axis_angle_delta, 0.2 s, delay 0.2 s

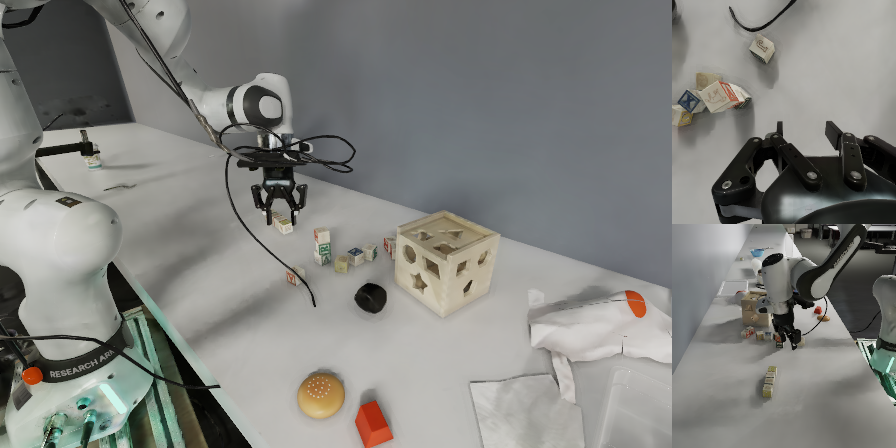R 430 123 85, -14 -18 -97, -71 70 -2, 60. Camera 109 -574 460, 51 73 -46, 81 -59 -4

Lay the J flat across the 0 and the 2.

position: -2.6 -6.8 0.1; rotation: 0.27 -0.30 -0.91 19.4; gripper: 6.0
